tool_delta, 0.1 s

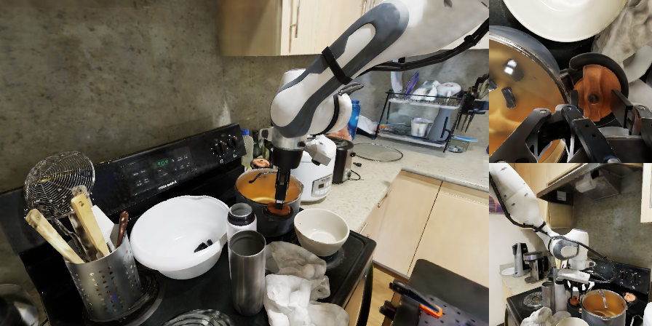R 90 385 561, -9 100 -2, -21 -4 -98, 34. Camera 542, -1 42 91, 100 2 0

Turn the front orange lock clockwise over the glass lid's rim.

R499500506500500499500
